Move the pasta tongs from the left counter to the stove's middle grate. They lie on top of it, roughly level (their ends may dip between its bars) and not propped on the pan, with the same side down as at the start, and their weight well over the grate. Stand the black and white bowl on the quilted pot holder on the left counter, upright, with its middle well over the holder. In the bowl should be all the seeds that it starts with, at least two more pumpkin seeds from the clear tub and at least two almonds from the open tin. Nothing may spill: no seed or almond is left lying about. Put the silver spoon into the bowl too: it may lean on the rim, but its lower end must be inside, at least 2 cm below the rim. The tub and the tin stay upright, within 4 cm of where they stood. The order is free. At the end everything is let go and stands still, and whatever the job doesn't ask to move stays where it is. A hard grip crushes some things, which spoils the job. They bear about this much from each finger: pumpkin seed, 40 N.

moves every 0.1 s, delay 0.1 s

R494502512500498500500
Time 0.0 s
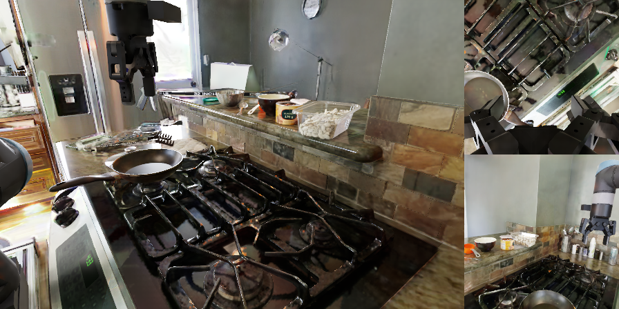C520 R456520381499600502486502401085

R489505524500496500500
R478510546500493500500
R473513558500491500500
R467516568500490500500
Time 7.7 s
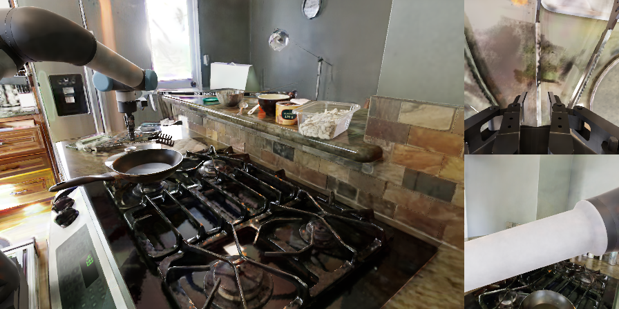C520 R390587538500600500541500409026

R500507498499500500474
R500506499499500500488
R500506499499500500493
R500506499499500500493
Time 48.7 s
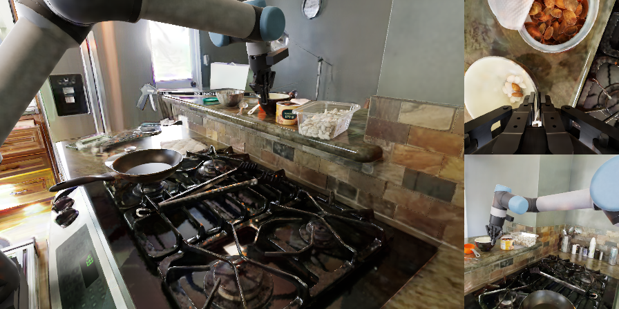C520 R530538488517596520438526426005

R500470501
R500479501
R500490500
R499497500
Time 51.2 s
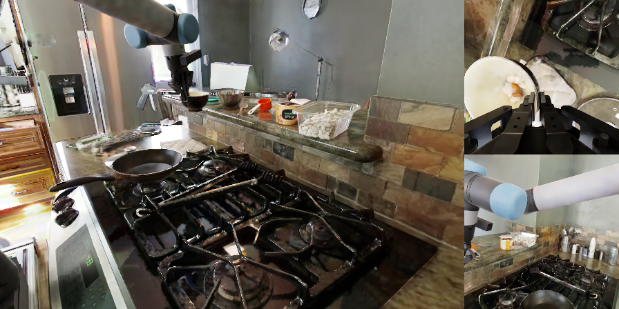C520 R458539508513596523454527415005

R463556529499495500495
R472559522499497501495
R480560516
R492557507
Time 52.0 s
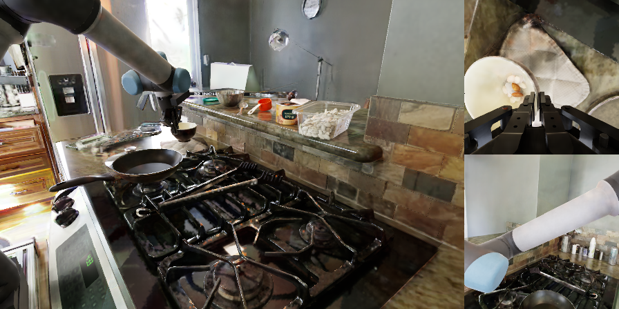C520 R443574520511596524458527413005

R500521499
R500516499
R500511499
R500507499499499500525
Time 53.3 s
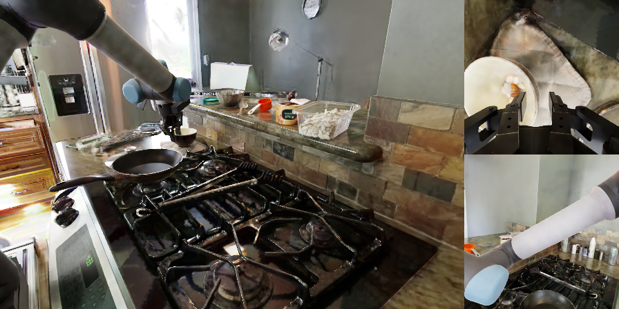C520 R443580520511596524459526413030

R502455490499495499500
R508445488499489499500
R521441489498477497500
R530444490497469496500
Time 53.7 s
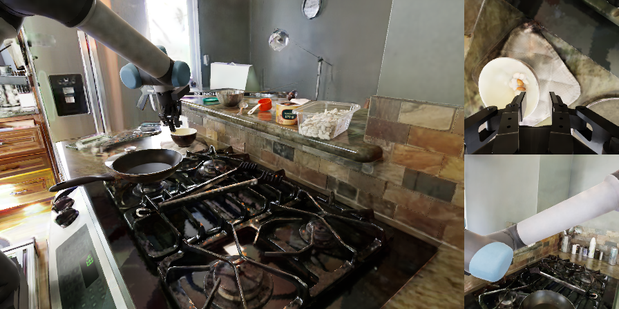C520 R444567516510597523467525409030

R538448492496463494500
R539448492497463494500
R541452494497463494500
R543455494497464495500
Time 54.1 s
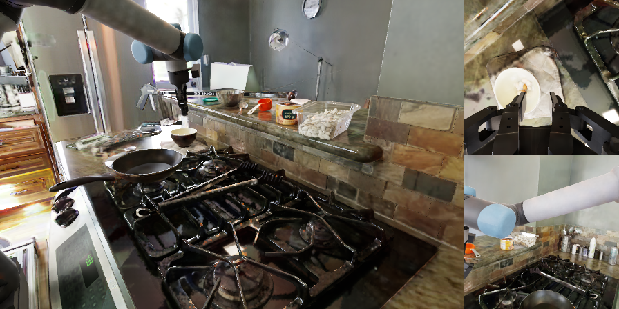C520 R457550513506597521511521403030

R546462496496464494500
R549468497496464495500
R552476500496463494500
R555481501496463495500
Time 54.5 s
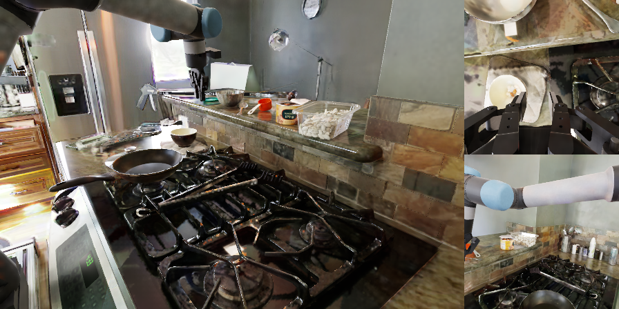C520 R473537512503598519554514417030

R558488502496463495495
R560492503496463495495
R559495503496465495493
R557495504496466495500
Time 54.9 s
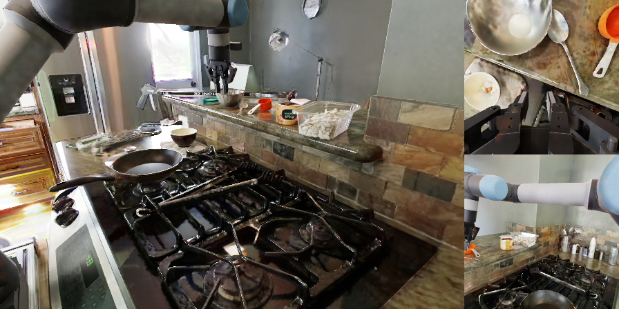C520 R494533513502599515586506450025

R545496503497474496500
R534498502498480497500
R516500500499491499500
R508500500499496500500
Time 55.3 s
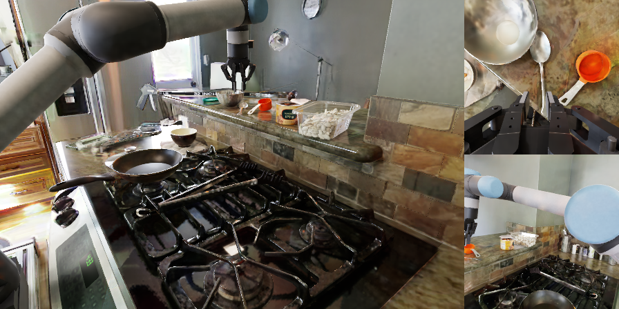C520 R508531514502599512598500479022

hold
hold
hold
hold
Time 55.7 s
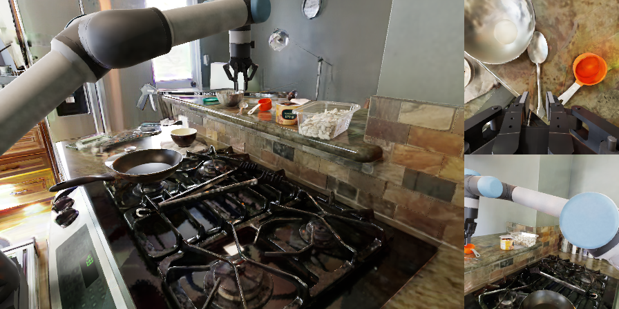C520 R509531514502599511598500481022

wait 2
R501510503500498499500
R502521507500496500500
R503533510500495500500
R503537512500496500500
R501533509
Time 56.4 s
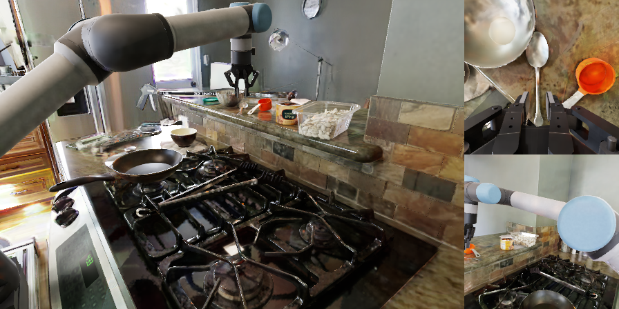C520 R511539516501599511599500484022

R500526506
R498518503
R498514503
R498508502
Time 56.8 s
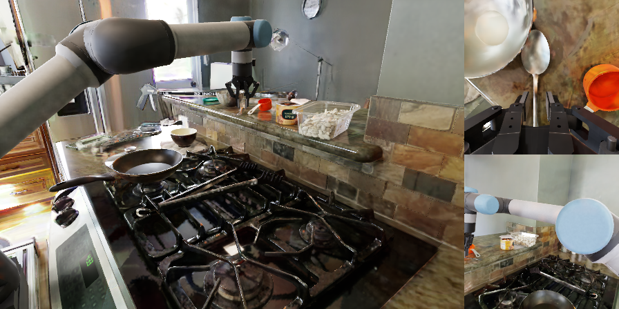C520 R511548518502599511599500486022

R498504502
R498500501500500500477
R498500501500500500477
R499500501500500500478
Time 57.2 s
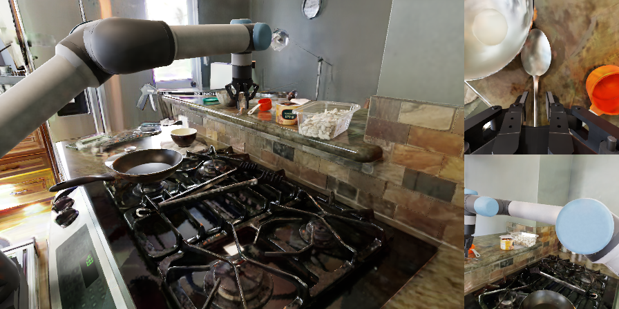C520 R511550518502599511599500486015

R499500501500500500492
R500496495500500500495
R501491489500500500495
R502482483500500500495
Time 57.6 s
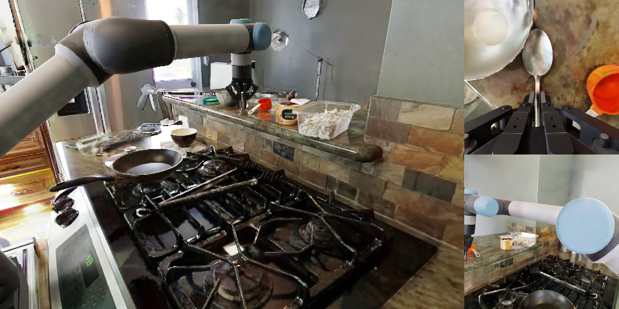C520 R511549517502599511599500486005

R504475482
R504473483
R504475484
R502483490
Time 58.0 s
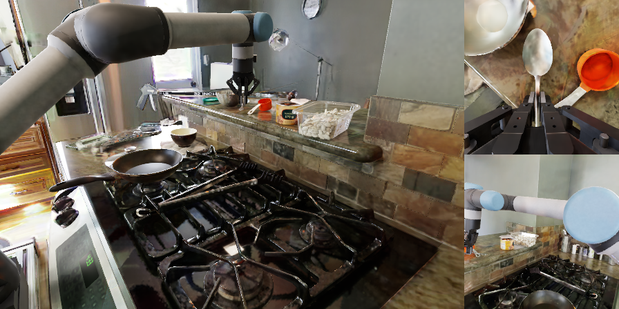C520 R512544512501599511599500486005

R501489495
R501494499
R501495499
R501495499
R501496499
R501496499
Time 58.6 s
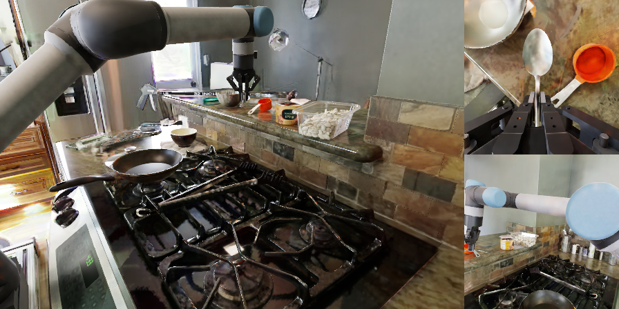C520 R512540510501599511599500486005

R500497500
R500498500
hold
hold
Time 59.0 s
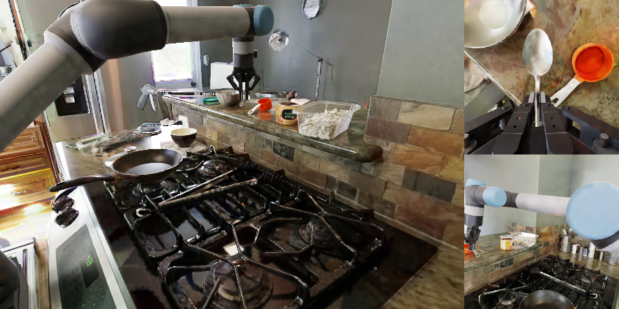C520 R512540510502599511599500486005

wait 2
R490495493
R479491486
R458486477498496499495
R444485475496492498495
R430490481489482496495
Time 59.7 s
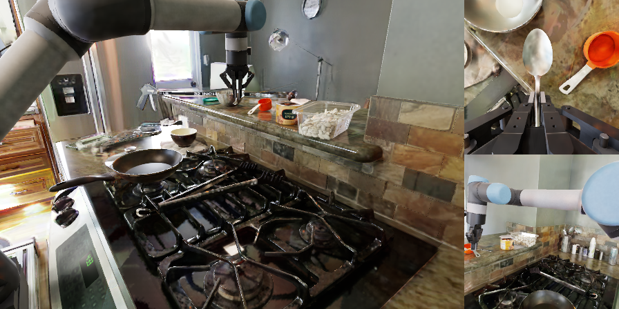C520 R503537504502599510599499488005

R427496490483475494495
R432511506479469493495
R438521514478468493495
R451537530478468494495
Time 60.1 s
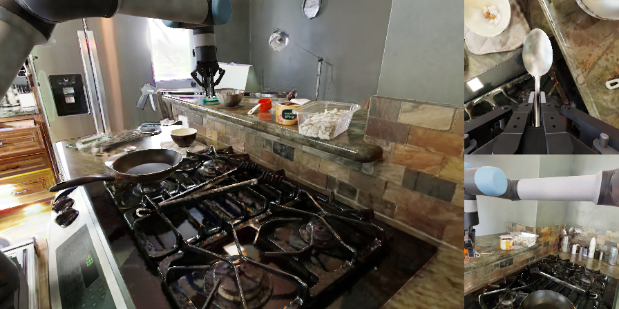C520 R479536501509599491598493519005

R458546538478468493495
R466555545479469493495
R467555544479469493495
R474555535484478496495
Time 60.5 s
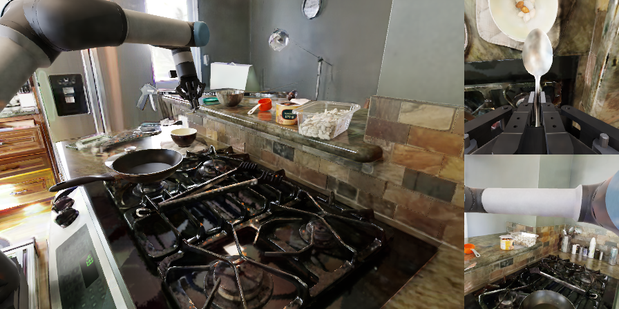C520 R464550515525593473582495557005

R479553526489485498495
R487549513495494499495
R490544509498497499495
R495535504
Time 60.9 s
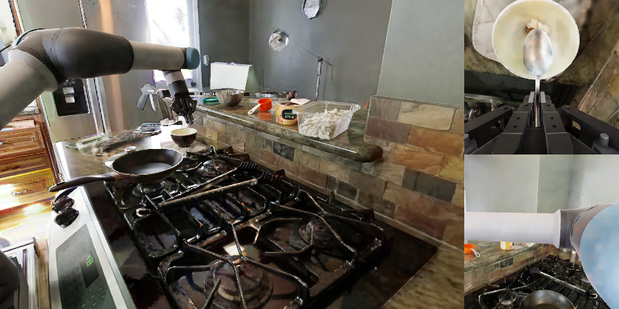C520 R458567523533588467571500571005

R496528502
R498518500
R498513500
R498509500498500501515
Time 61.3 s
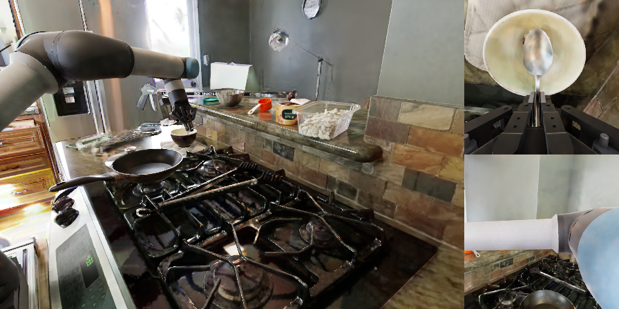C520 R457573524533588467571499570005

R498508500498500501515
R498507500499500500515
R499507500499500500506
R499505500
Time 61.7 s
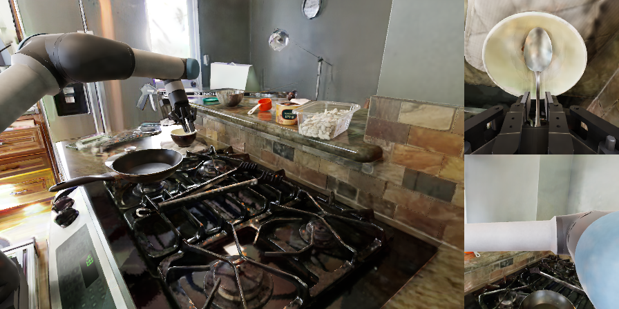C520 R457575524533588467571500570020

hold
hold
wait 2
R496490503
R492480507
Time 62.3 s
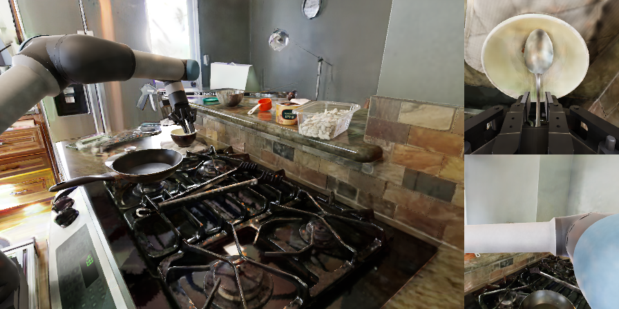C520 R456575524533588466571501570020

R481463507500500500521
R474453504500500500521
R467448497500500500540
R467446493501500500540
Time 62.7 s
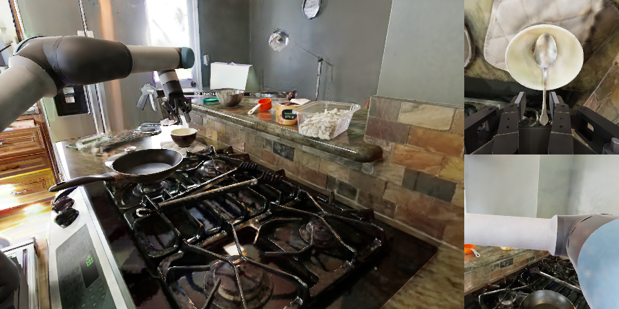C520 R450563526533588465571501570036

R472456491501500500540
R479465493501500500533
R489481497500500500521
R495489499501500500509
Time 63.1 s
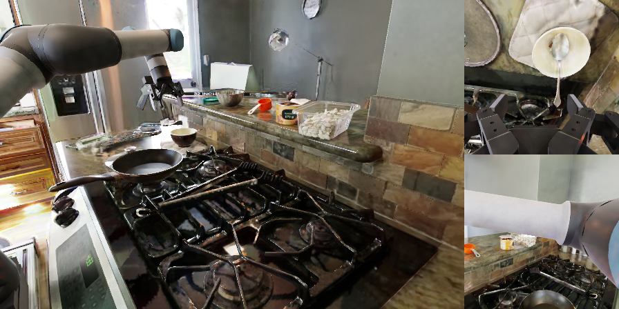C520 R441550524533588466571501570080

R499494500
R500496499
R500495500
R500495500
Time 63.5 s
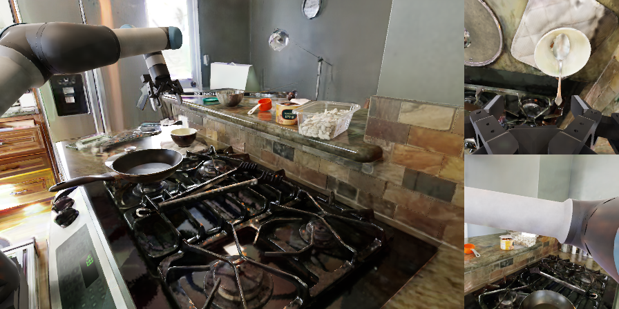C520 R440549524533588466571501570085

R500496500
R500498499
hold
hold
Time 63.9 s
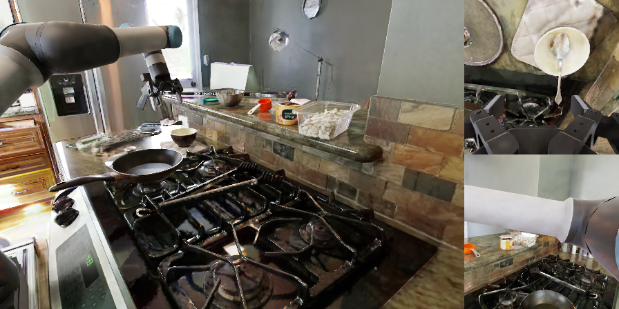C520 R440548523533588466571501570085

hold
hold
hold
hold
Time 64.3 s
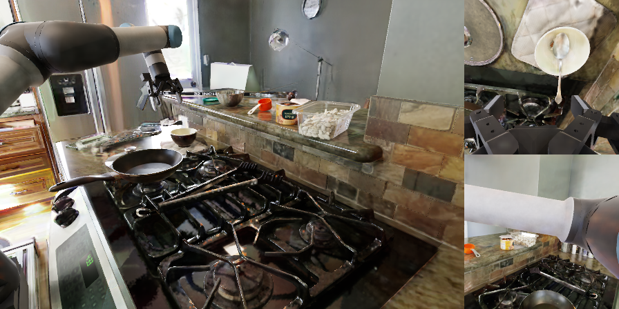C520 R440548523533588466571500570085

hold
hold
hold
hold
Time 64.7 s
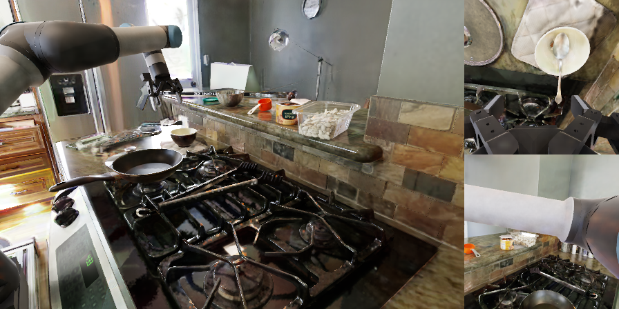C520 R440548523533588466571500570085

hold
hold
hold
hold
